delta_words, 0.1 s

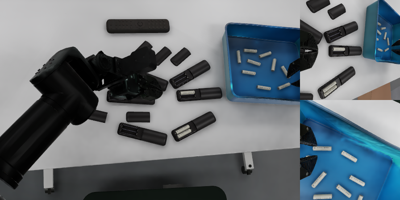R 563 830 373, -22 97 -10, -41 0 91, 20. L 143 819 306, 73 68 8, 12 0 -99, 0. Camera 872, 14 94 32, 99 -14 0

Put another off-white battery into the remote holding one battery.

R down 19 near 7 tipaway 0 open 2 L right 0 tipaway 0
